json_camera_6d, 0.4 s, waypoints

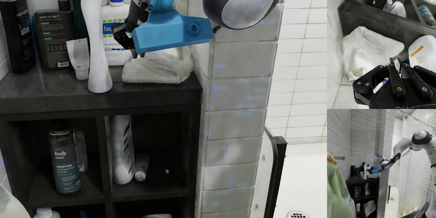R -53 -124 734, -23 42 88, -92 19 -33, 12. Camera 599, 0 -88 -47
{"arm": {"position": [-0.053, -0.124, 0.734], "rotation": [0.310, 0.885, -0.347, -0.924, 0.193, -0.331], "gripper": 0.012}}

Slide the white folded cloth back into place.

{"arm": {"position": [-0.060, -0.122, 0.749], "rotation": [0.311, 0.879, -0.363, -0.921, 0.184, -0.342], "gripper": 0.012}}
